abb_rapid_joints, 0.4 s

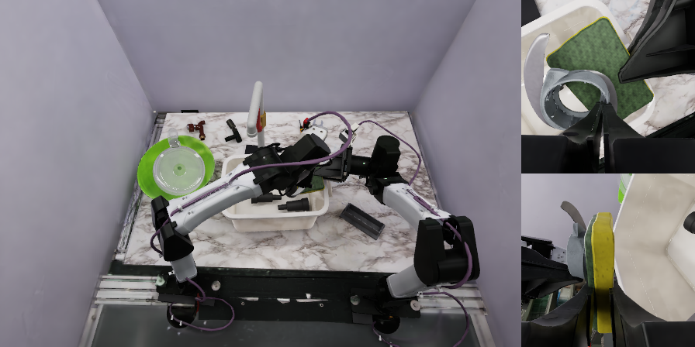R joints 10 89 52 27 -72 61, 302 -73 258, 12 99 -4, 31 -8 -95, 13. L joints -59 98 107 -56 -23 -29, 271 -32 289, 67 -32 -67, -37 -92 7, 4. Camera -162 30 974, 53 8 -85, 10 -99 -3
T_ROB_R: MoveAbsJ [10.3,88.7,52.3,26.5,-72.2,61.4], vmax, fine, tool0;
T_ROB_R: g_MoveTo 12.6;
T_ROB_L: MoveAbsJ [-58.6,98.3,107.0,-56.0,-22.7,-28.9], vmax, fine, tool0;
T_ROB_L: g_MoveTo 3.6;

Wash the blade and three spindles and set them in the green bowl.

T_ROB_R: MoveAbsJ [10.2,93.1,59.0,26.9,-72.0,61.7], vmax, fine, tool0;
T_ROB_R: g_MoveTo 0.0;
T_ROB_L: MoveAbsJ [-59.5,98.3,107.3,-58.4,-20.0,-29.6], vmax, fine, tool0;
T_ROB_L: g_MoveTo 0.0;
